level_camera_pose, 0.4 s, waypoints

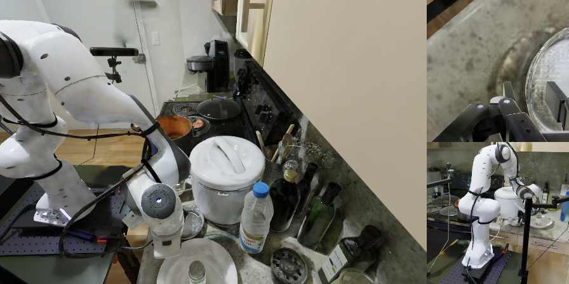R -138 659 360, -8 95 32, 61 -20 77, 36. Camera 639, 0 59 80, 100 0 0
R466665340492595532561480577036

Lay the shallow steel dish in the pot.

R465666340493595531561480576036
